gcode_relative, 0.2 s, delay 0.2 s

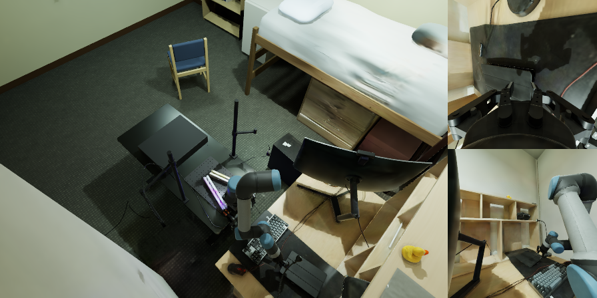R 551 -159 79, 57 6 -82, -81 -13 -58, 39. Camera 489 -639 1871, -38 40 -83, 73 69 0

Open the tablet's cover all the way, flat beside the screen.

G91 G1 X-0.8 Y-0.2 Z-2.8 A0.3 B-0.3 C-0.1 S39.2
